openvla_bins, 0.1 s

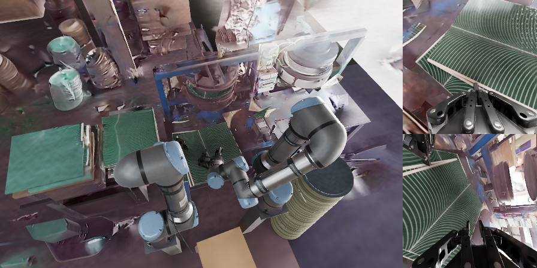R 93 104 1286, 10 -36 93, 31 -88 -37, 28. L -120 149 1393, 29 25 92, 69 61 -38, 1. Camera 1261, 0 -53 -85

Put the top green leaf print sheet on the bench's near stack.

131 144 128 142 132 119 79 128 128 128 128 128 128 0
